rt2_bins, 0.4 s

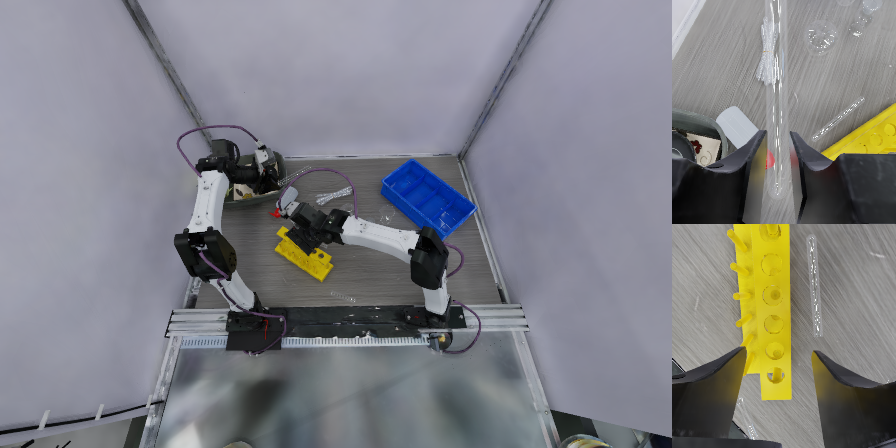R 236 116 154, 38 46 -81, 80 -60 3, 59. L 404 223 258, 35 -79 -51, -92 -38 -4, 18. Camera -165 6 966, 50 2 -87, -1 -100 -3

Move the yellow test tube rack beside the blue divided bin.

0 131 134 126 128 129 128 84 136 144 136 126 129 135 255
